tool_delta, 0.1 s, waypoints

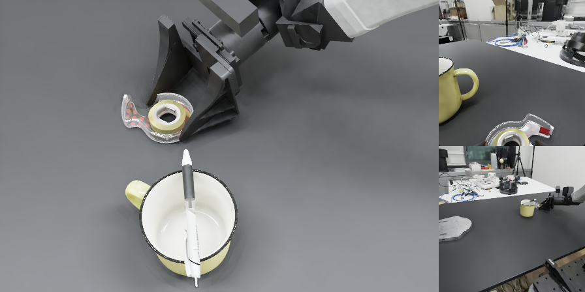R -61 546 318, -74 18 -65, -66 2 75, 60. Camera 557, 0 89 45, 100 0 0

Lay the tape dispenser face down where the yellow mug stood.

R500500500500499500514
